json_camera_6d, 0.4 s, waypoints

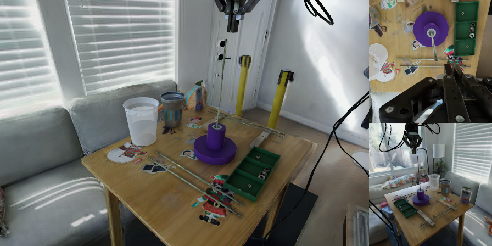R 115 -228 512, -3 88 47, 76 32 -56, 7. Camera 424, 2 -88 -48
{"arm": {"position": [0.115, -0.228, 0.512], "rotation": [0.647, -0.345, 0.680, 0.762, 0.322, -0.562], "gripper": 0.007}}

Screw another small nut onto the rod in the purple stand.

{"arm": {"position": [0.108, -0.236, 0.524], "rotation": [0.635, -0.369, 0.679, 0.772, 0.319, -0.549], "gripper": 0.000}}
